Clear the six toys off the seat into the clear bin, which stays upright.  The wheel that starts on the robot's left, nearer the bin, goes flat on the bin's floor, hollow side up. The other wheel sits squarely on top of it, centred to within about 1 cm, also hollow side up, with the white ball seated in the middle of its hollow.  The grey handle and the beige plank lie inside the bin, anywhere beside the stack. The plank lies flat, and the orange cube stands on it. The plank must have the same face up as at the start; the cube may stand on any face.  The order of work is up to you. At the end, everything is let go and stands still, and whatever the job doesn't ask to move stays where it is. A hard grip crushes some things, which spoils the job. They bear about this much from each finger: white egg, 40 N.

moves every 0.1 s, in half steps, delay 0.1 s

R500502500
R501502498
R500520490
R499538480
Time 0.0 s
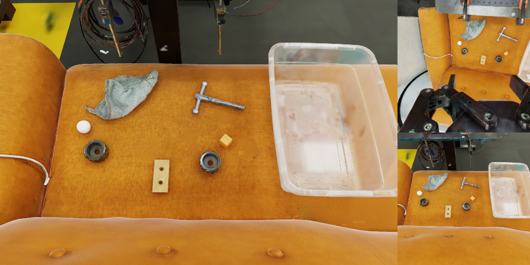C564 R479483361477597489597523506087e479426487

R500562468
R499580460
R498590454
R494594452501504498500
R493592451
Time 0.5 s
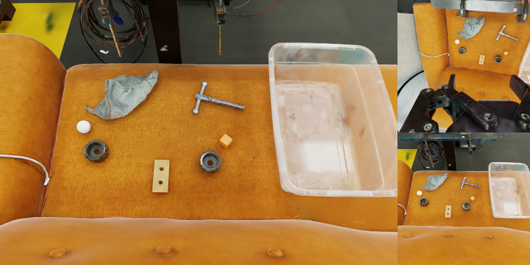C564 R479495356479597489597522507087e479422482

R491590450
R489590449501504498500
R490588452
R490590452503504499500
R491590450
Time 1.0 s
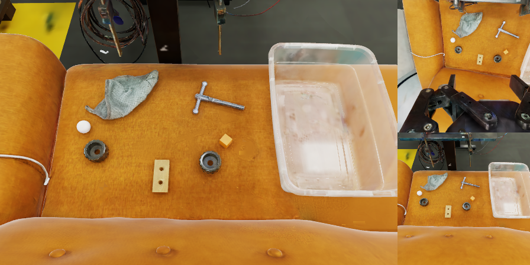C564 R479511348481598490598520507087e481414469

R491590450503504499500
R491592450503504499500
R492594448502504497500
R492592448
R493590447502504497500
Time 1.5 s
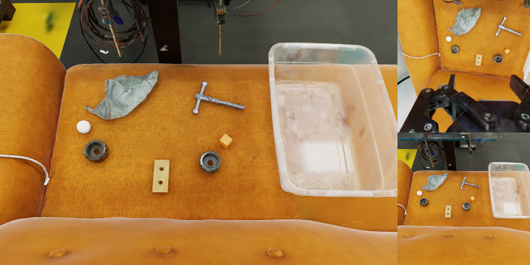C564 R479527340483598492598517507087e482408450

R494590445
R496588443504504498500
R497590442504504498500
R497592442504504498500
R497592442502504497500
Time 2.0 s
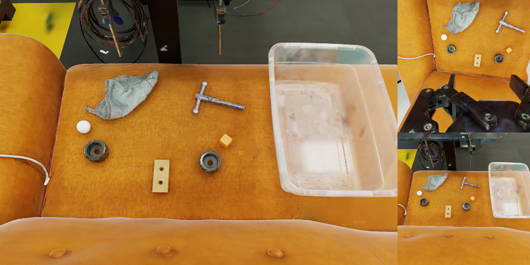C564 R478543333485599494599515506087e481406428

R498596443503504495500
R498596443503504495500
R497596444503504495500
R496596443502504497493
R494598445501506496493
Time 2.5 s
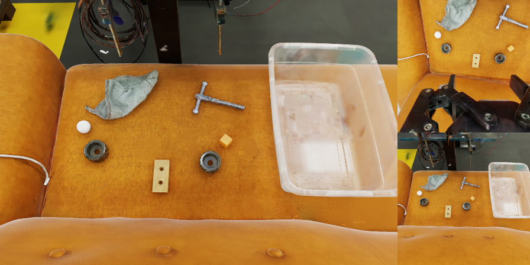C564 R478560325488599497599513506086e478411406

R494596445501506496495
R493598447501504496500
R495598448502504497500
R495598448502504497500
R497600449502504497493
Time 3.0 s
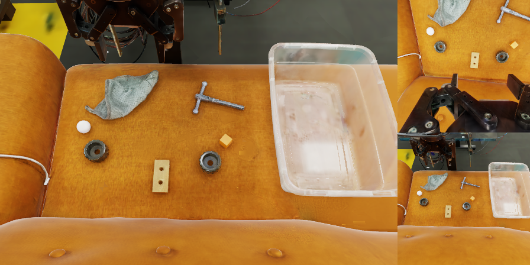C564 R478576317491600499599509504080e474421387

R499600448501504496493
R498600450501504496494
R497600452
R496602453501502498500
R495600455501502498500
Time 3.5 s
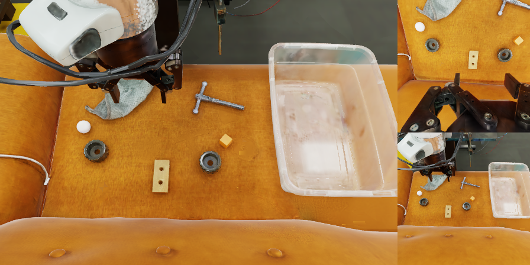C564 R478593311494600502600506502073e472434372

R496602456499502497493
R496604456499502497493
R497604459499502497495
R496604461499500497500
R495606462501500496500
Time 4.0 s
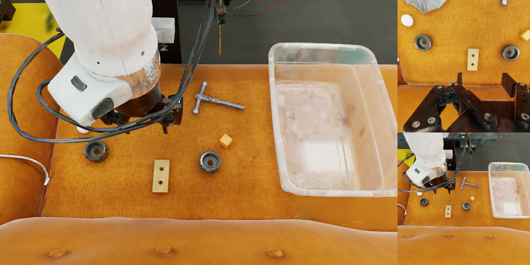C564 R478610305496600503600504501066e471449362

R495604465
R493606464501500496500
R494604467
R493596468
R494576474501500496500
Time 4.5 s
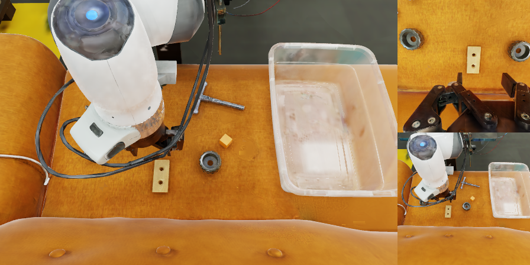C564 R478628301498600505600502500066e470465355

R495564475
R496552478
R498544482
R499534487
R498530492
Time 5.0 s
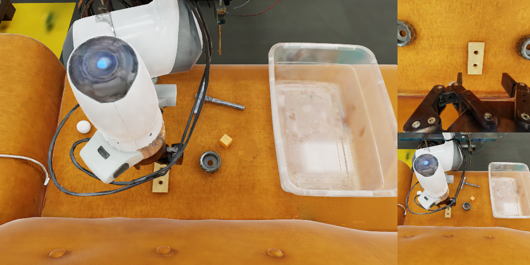C564 R477638297498600504600502500066e469477353

R499526494502500497500
R499524494
R501524496
R499518497
R500518500
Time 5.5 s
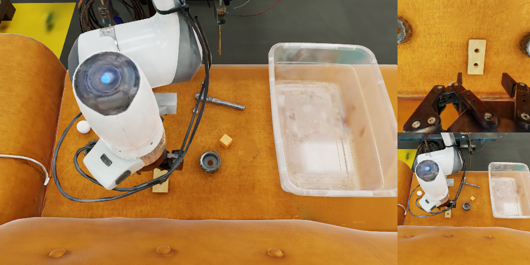C564 R477643296499600503600501500066e469481353

R500518500
R499514502
R499510502505500496500
R498506503505500496500
R499504504
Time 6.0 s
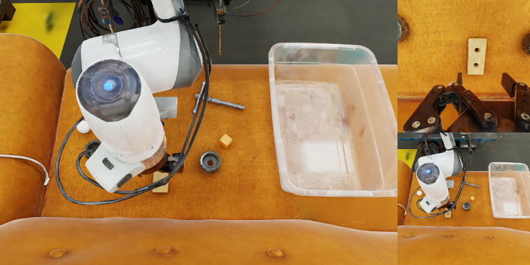C564 R477645295499600503600501500066e469484352

R498502506
R498502506
R499502504
hold
hold
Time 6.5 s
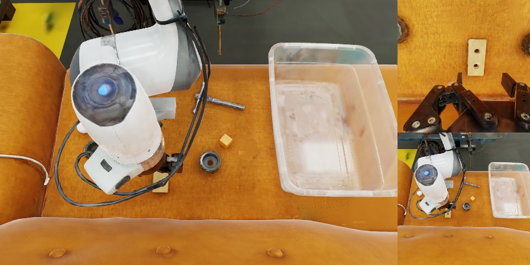C564 R477645295500600505600500500066e468484353

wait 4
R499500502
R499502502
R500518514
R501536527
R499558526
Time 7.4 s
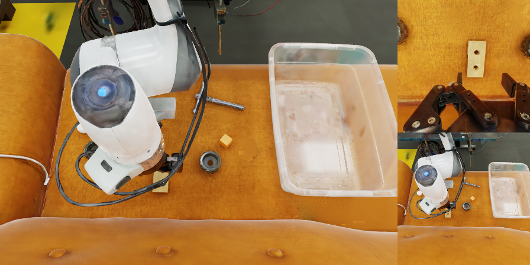C564 R477646296501600506600499500066e468486353

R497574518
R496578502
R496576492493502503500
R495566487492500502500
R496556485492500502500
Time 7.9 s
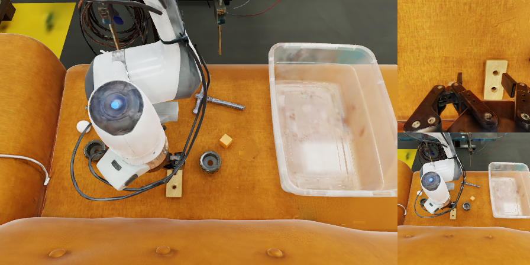C564 R478658301502600509600498499066e467494353

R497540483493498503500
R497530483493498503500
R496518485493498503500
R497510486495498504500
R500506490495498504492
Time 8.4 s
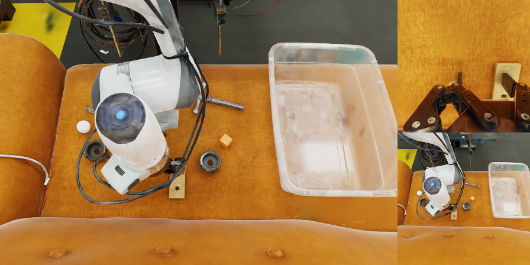C564 R477664300502600507600498498066e468501354

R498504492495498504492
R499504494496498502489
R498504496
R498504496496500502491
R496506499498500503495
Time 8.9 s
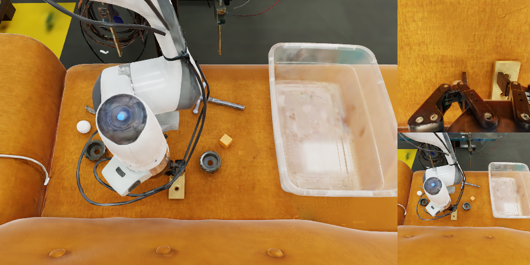C564 R478664299502600506600498499053e468502354

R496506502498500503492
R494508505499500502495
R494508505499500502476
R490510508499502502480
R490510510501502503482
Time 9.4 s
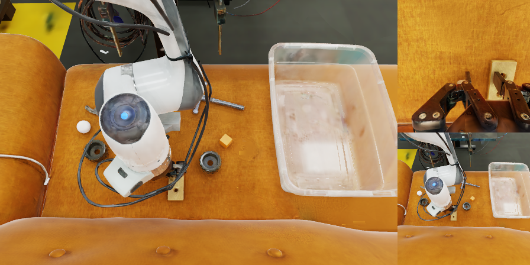C564 R479663298501600505600499500037e469502354

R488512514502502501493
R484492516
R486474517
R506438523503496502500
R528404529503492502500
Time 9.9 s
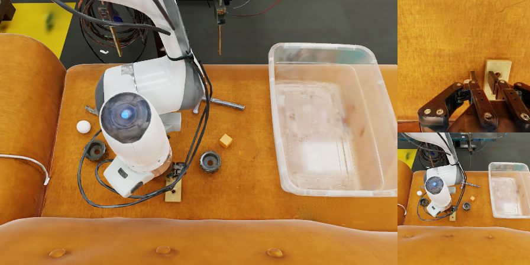C564 R479663297501600504600499500025e470500353

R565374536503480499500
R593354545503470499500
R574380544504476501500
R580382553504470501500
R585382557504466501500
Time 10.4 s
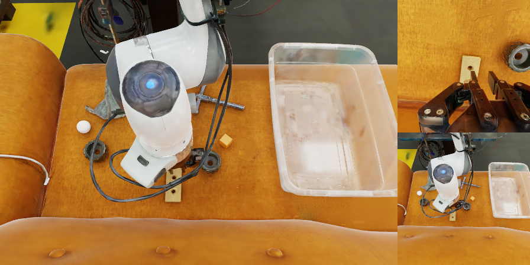C564 R491648299501600503599499512025e476485352

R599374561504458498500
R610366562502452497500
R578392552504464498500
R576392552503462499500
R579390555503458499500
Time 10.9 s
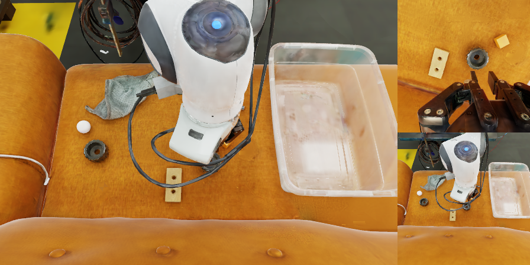C564 R510632305502600504594497534025e485469354

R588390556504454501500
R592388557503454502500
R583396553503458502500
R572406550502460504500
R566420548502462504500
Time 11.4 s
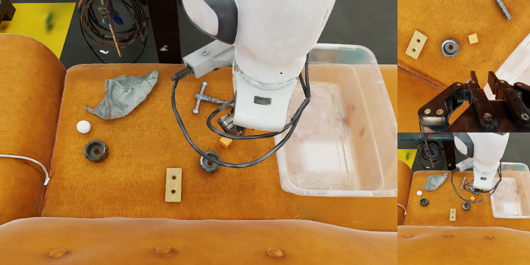C564 R529617311503600504583495556025e490458359

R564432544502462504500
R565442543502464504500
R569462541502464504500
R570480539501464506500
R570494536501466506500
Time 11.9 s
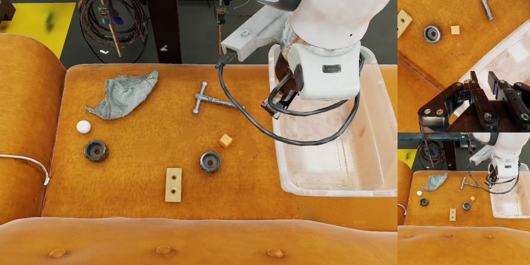C564 R544610318503600505569494572025e496453362

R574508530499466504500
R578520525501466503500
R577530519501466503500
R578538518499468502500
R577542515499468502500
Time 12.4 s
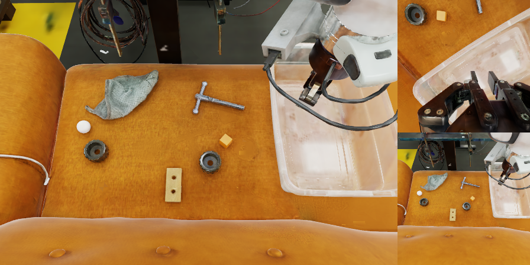C564 R559613325502600505554494584025e504456363

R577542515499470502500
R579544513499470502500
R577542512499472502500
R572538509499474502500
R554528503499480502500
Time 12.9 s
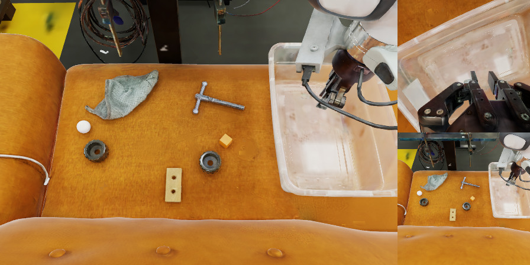C564 R574622330502600506539494592025e512466363

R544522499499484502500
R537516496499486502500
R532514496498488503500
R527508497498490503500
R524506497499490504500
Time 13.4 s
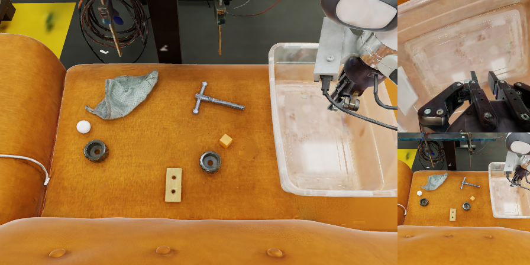C564 R582627332502600505532494595025e517473364

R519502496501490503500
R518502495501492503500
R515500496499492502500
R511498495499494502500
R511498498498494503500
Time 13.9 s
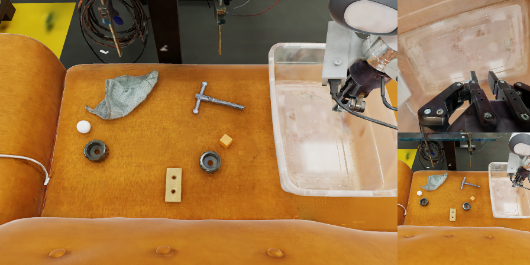C564 R585629333502600506528494596025e519476364

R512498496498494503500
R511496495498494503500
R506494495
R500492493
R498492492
